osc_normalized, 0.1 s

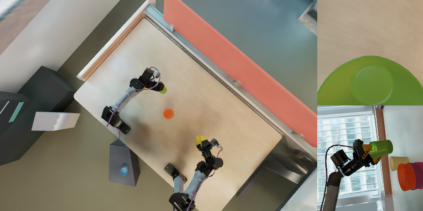R 343 -196 238, 47 88 -12, -10 -8 -99, 92. L 429 254 173, 44 -48 -76, 26 -74 62, 71. Camera 280 123 1300, 4 3 -100, 66 -75 0

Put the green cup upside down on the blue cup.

[0.003, -0.003, 0.009, 0.000, -0.008, -0.002, -1.00, -0.025, -0.083, 0.023, -0.057, -0.011, -0.008, -0.47]
